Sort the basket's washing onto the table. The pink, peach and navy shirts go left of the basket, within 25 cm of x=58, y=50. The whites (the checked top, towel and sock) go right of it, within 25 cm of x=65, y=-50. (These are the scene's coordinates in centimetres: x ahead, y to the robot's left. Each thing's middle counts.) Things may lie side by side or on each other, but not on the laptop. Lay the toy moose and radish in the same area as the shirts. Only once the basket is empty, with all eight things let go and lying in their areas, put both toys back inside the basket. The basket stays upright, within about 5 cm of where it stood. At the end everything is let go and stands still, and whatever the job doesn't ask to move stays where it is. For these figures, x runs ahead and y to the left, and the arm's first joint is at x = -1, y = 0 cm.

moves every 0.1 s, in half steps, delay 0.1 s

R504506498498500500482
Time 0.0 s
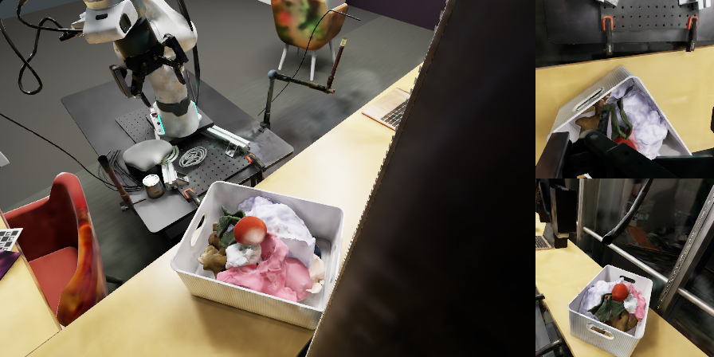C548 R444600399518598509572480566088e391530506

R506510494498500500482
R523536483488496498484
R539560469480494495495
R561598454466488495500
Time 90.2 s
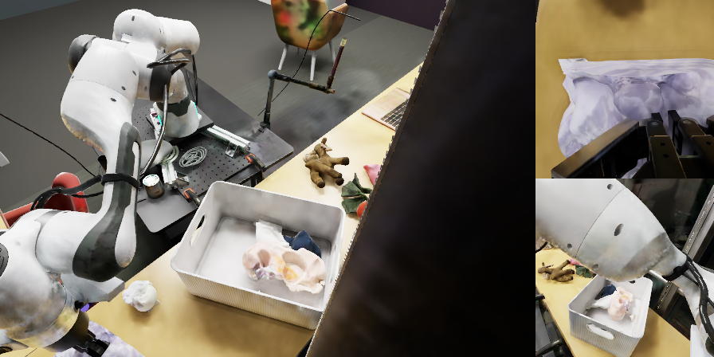C548 R414679290500600497591499459009e421589409

R498502504
R498502504
R498502504
R498502504
R498502504
R498502504
R498500504500500502540
R496498504500500502540
R496496504500500502540
R498488498498500500540
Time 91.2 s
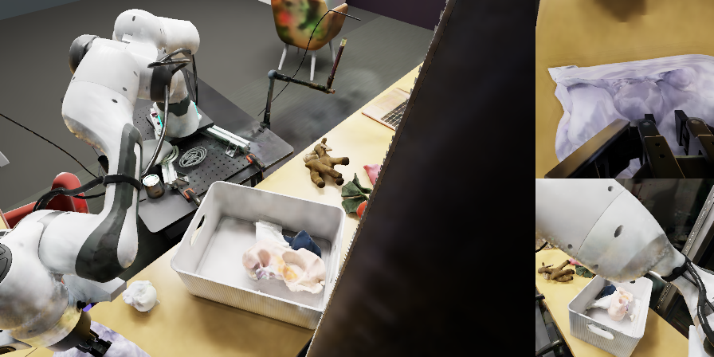C548 R414681291500600499591499459030e421589409

R498474494498500500540
R500464492496500500540
R504438496498498500536
R508414500498496500526
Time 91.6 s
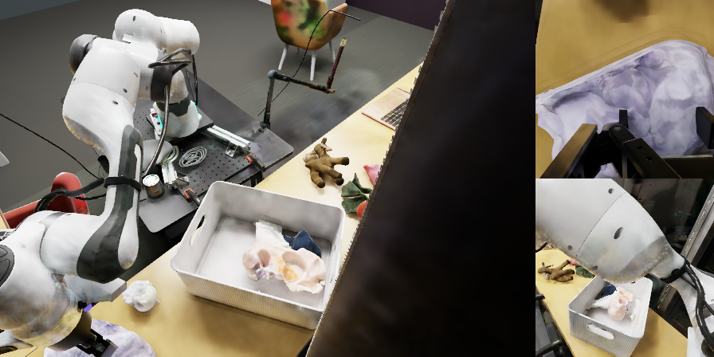C548 R413681291499600499591500459070e422587410

R525392527498486500516
R538378555500476500507
R565390602502456500500
R584406635502438502500
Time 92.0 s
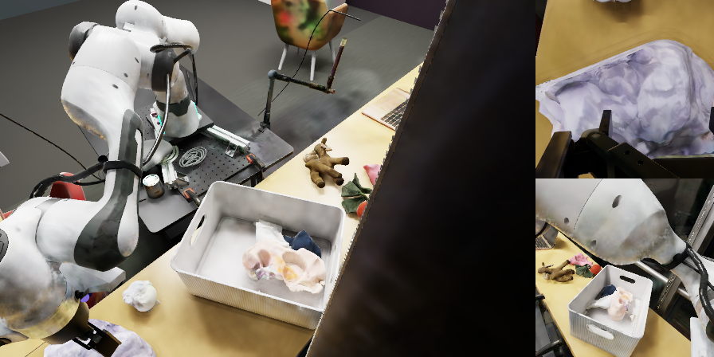C548 R417670293500600497594499467086e425578414

R603428659504420502500
R619444676504408502500
R633456674504400500500
R641462668502396500500
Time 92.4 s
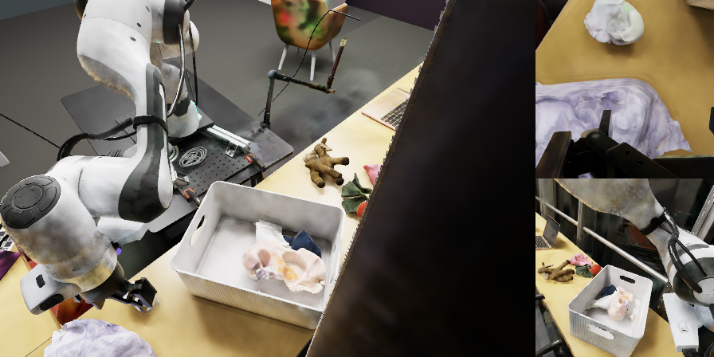C548 R434664311499600499600501507086e431559425

R647468653502394500500
R652472635500392502500
R657478613498390502500
R661482593496390500500
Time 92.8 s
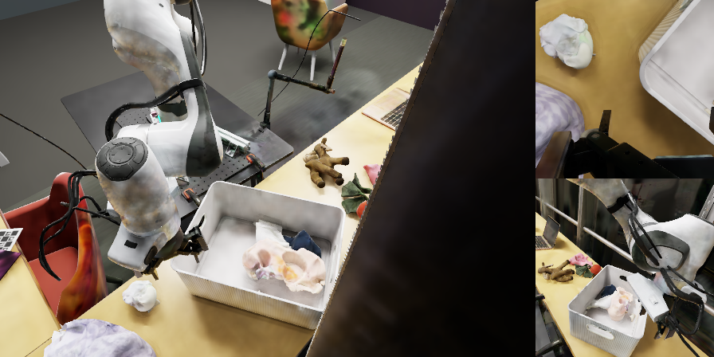C548 R458664331500600501583499556086e435549436

R666484571496394500500
R668486553496396500500
R669486531496408500500
R670488515494420502500
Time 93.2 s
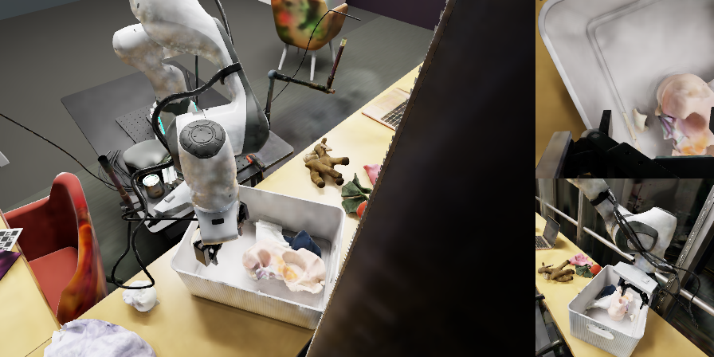C548 R483666344501600502545498589086e440548440

R650490493494442502500
R633492482496460502500
R591492475498476504500
R559486472498484504500
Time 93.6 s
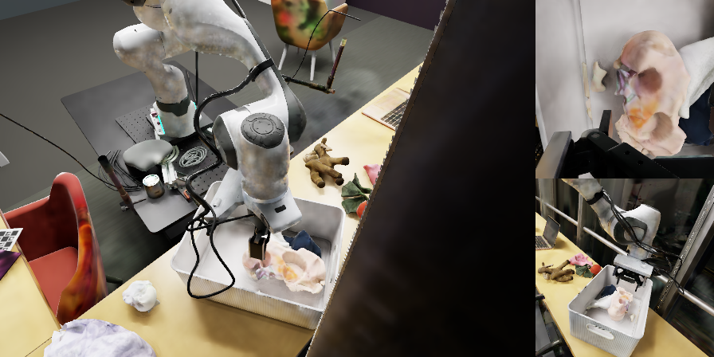C548 R504668346501600501524498597086e446551439

R531482473498490504500
R517476476498492502500
R511474480498494502500
R511474482498494502500
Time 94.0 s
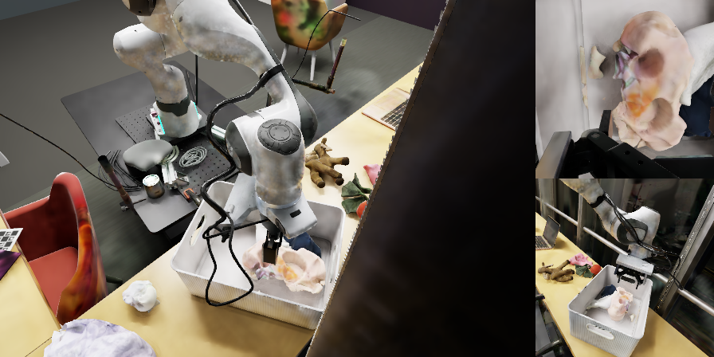C548 R507669345501600501522499597086e448554437

R508474484498494502500
R508474484498494502500
R508478486
R506486490
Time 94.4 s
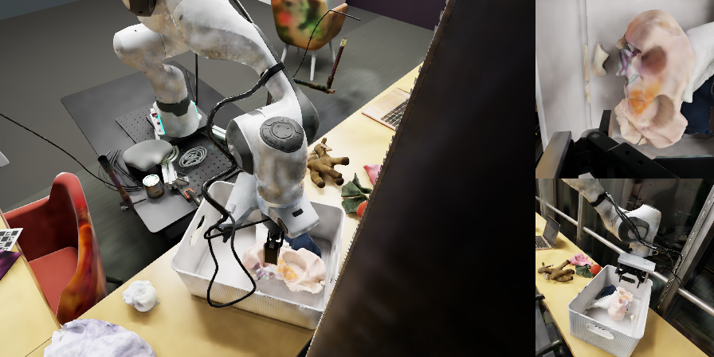C548 R507666343500600500521500598086e448554437

R502494494
hold
R498504500
R500504502
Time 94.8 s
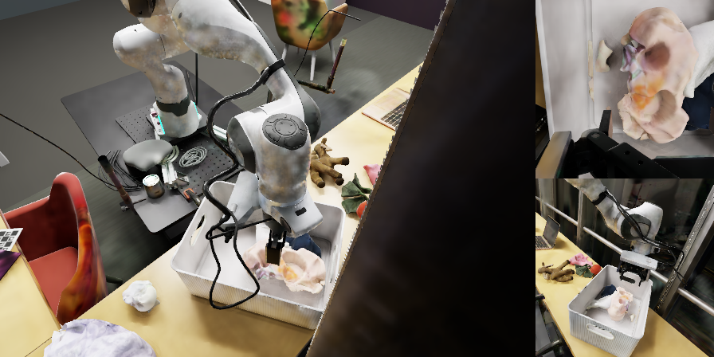C548 R508665342500600500520500598086e448554437

hold
hold
hold
hold
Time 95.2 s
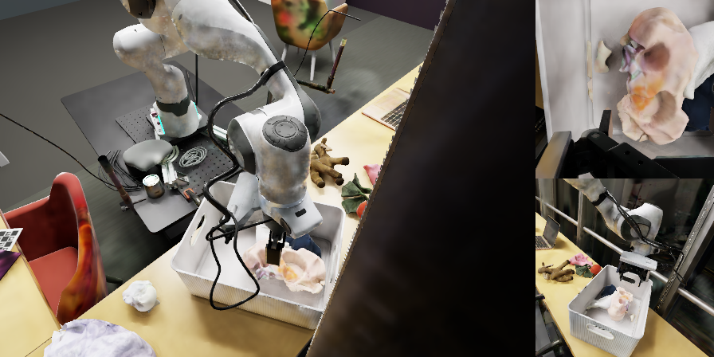C548 R508666343500600501520499598086e448555436

hold
R500504500
R500510500
R500534500
R500558500
R502588500
R502610500
R502620500498498500500
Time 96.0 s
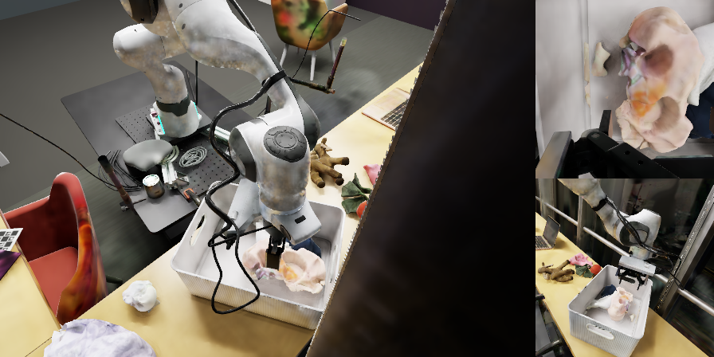C548 R508675343499600501520499598086e450559434

R504622500
R504612498
R504602496
R506582492
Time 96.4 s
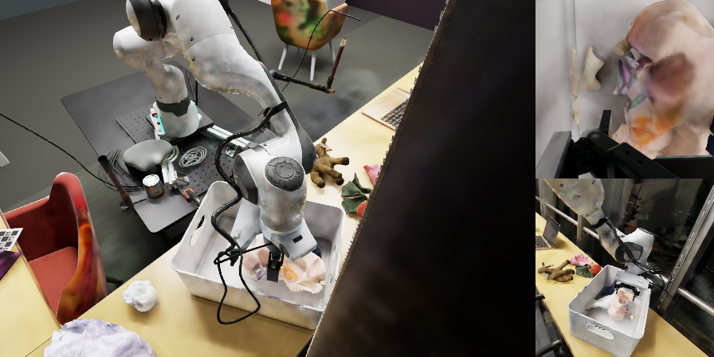C548 R507692344499600502519498598086e452566430

R506568490
R508552490
R508546492
R508534492
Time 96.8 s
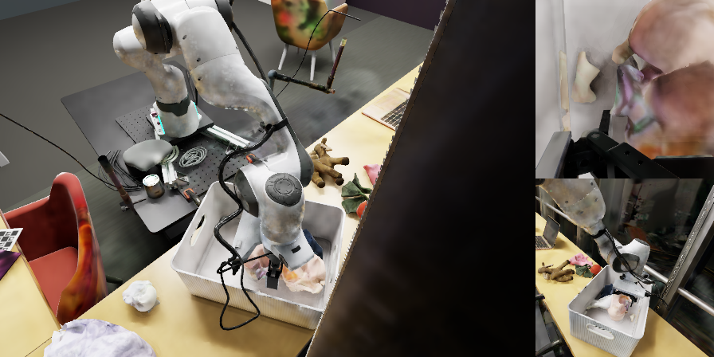C548 R507701344498600502519499598086e454571428

R506522492
R506512490
R506506490
R506504492
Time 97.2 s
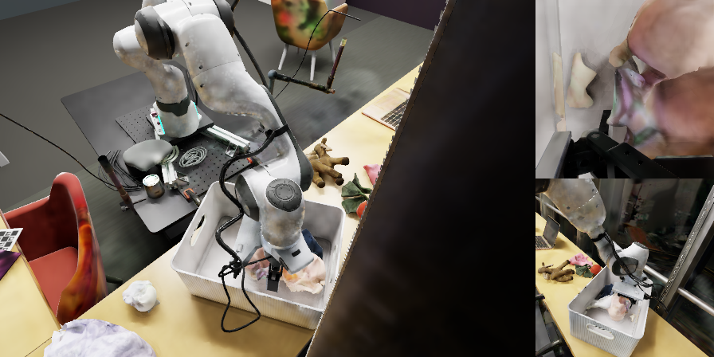C548 R507703344498600502519499598086e455573427

R504504492
R504506494
R504506494
R502504496
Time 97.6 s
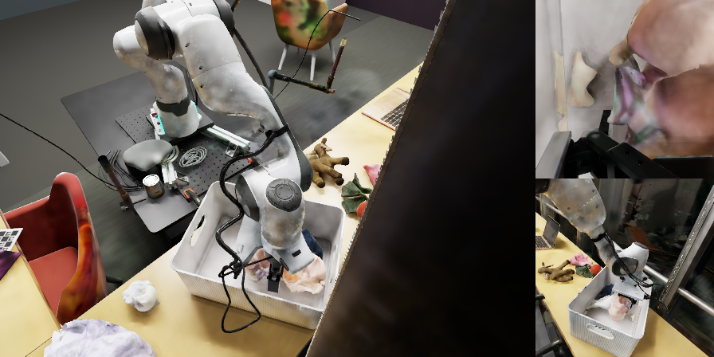C548 R508703343499600501519499598086e455573427

hold
hold
hold
hold
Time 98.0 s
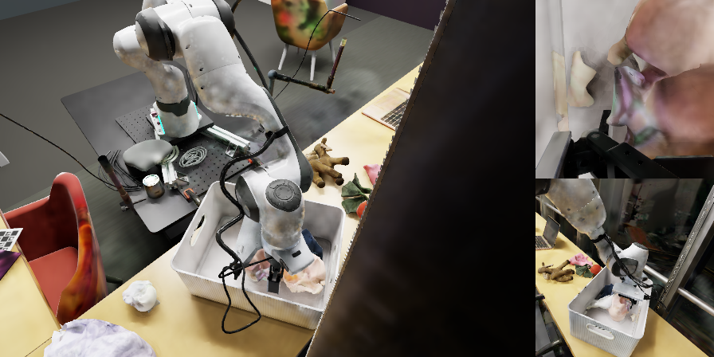C548 R508704343499600500519500598086e455573427

R500500500500500500460
R500500500500500500460
R500500500500500500460
R500500502500500500460
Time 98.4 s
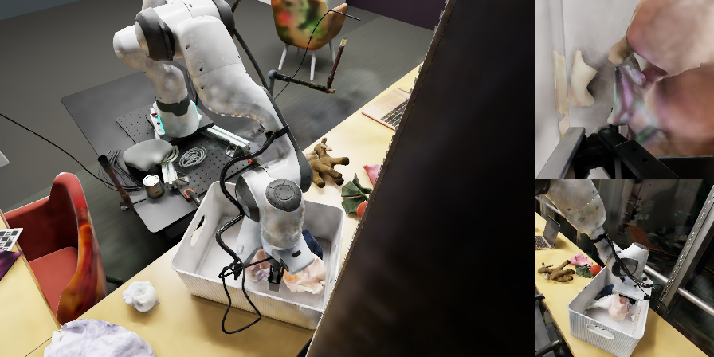C548 R508704343500600500519500598064e455573427

R498502504500500500460
R498502504500500500460
R498502504500500500460
R498502504
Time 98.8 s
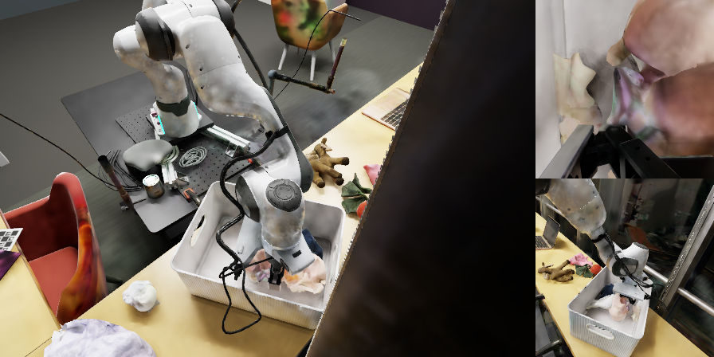C548 R508703343500600500519500598064e455573427

R498502504
R498502504
R498502504
R498500504
R498496504
R498478504
R498458504
R498418504
R498380504
R496342506
R494320510
R490312514
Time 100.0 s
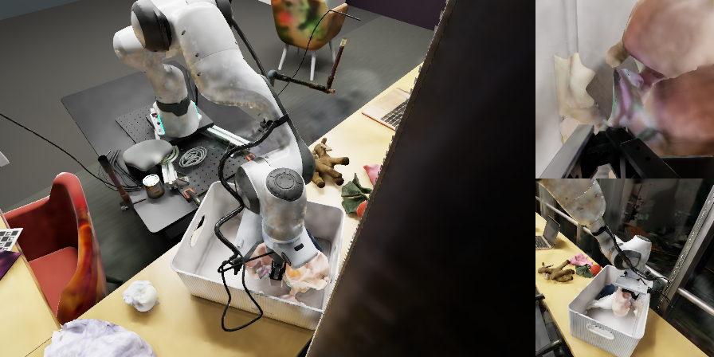C548 R509690341501600499518501598064e453566430

R488314516
R485332520
R485350520
R485390520
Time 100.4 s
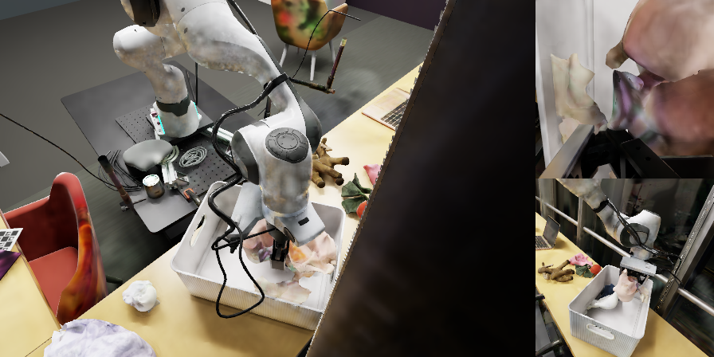C548 R510666341501600499519501598063e449557435

R485422518
R488452516
R488470514
R488476512
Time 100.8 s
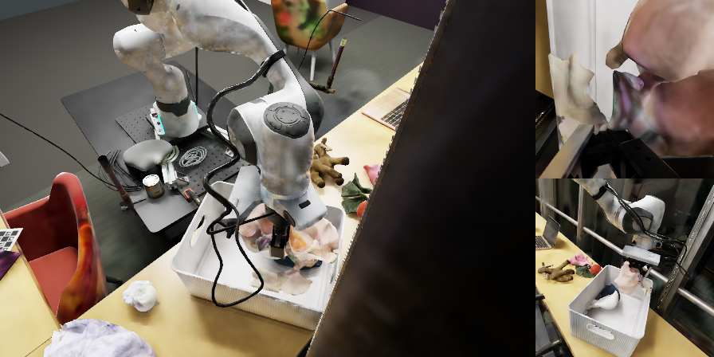C548 R509660341502600499519501598063e447553438

R490476512
R492474510
R494478506
R496486504
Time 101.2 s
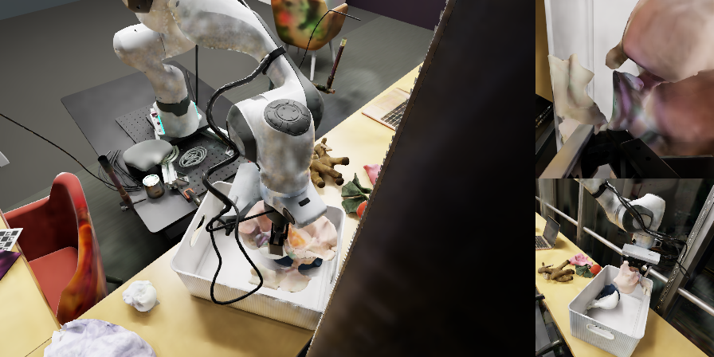C548 R509657343500600500518500598063e447552438

R496496502
R496504500
R498506498
R500506498
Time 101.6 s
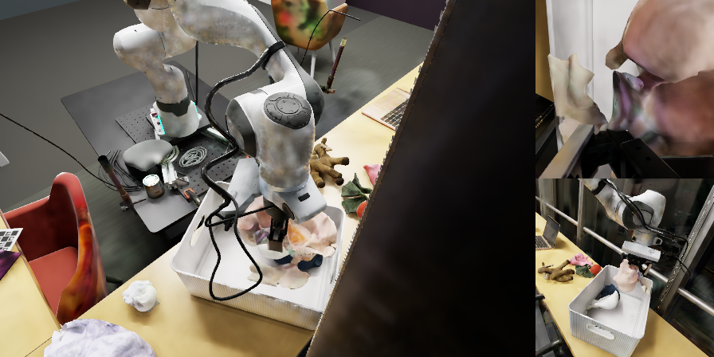C548 R508656344500600500518500598063e447551439

R502502496
R502502496
R502502494
R502502496
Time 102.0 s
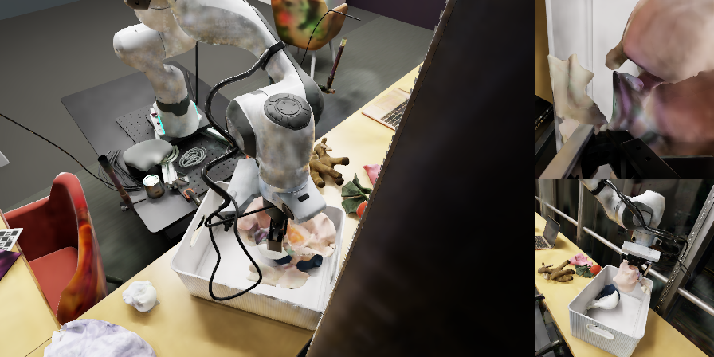C548 R508656343499600500518500598063e447551439

R504502496
R504502496
R504502496
R504502496
R504502496
R504502496
R504502496
R502502496
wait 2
R506502502
R508500508
R527494531500496500490
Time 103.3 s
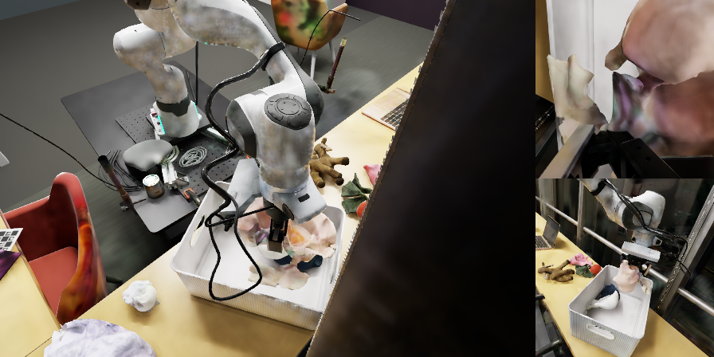C548 R508657343499600500519500598063e447551439

R542490553500490498490
R565484588500480498490
R580476616500472498490
R588468641500464500490
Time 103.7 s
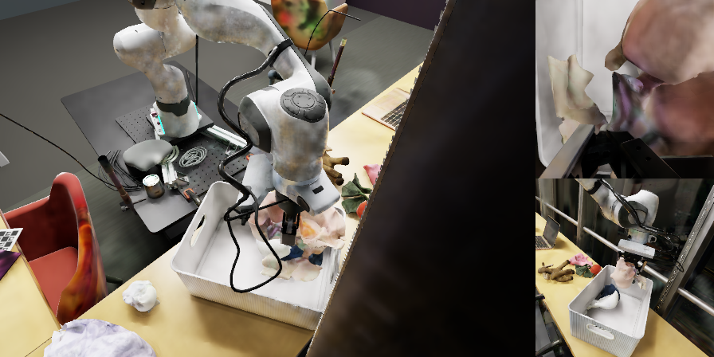C548 R518657351500600500511500599063e449550442

R587462653500458500490
R585460657500454498490
R581460655500452498490
R577462650500450498490
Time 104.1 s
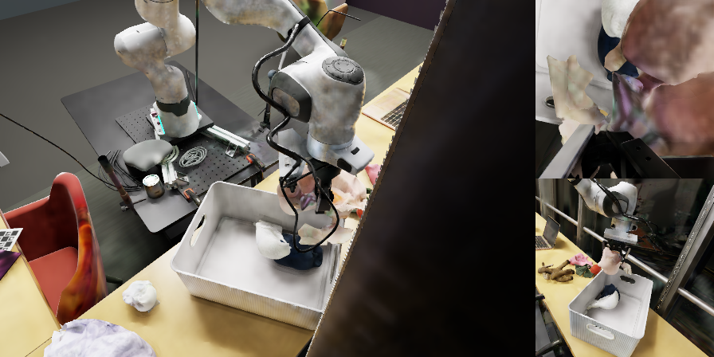C548 R536653373501600500492500600063e452547449

R576464648500450498490
R578466646500450498490
R578468644498448500490
R580468642498448500490
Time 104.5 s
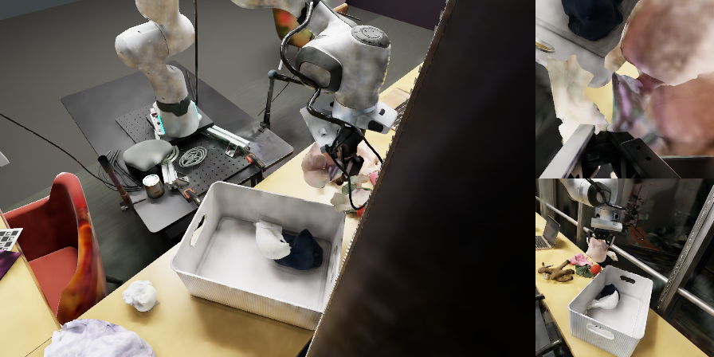C548 R552649395502600500469501595062e454544456

R580468642500448500490
R582466641500448500490
R584462637500448500490
R588462635500448502490
